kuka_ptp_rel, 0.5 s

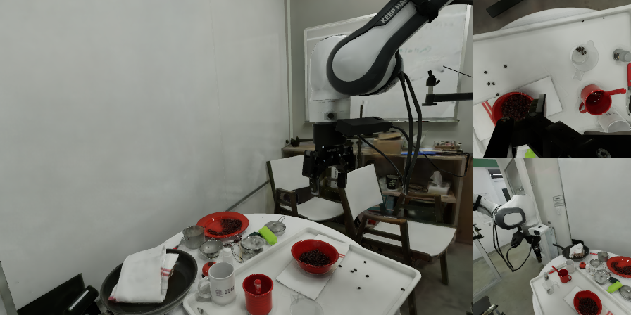R joints -3 4 -3 -131 6 132 18, 514 -33 390, -2 8 -100, 46 89 6, 84. Camera 361 560 628, 56 -80 -24, -83 -56 -7

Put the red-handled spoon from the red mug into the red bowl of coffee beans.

PTP_REL {A1 2.74, A2 22.44, A3 1.07, A4 21.21, A5 4.95, A6 -2.32, A7 15.61}
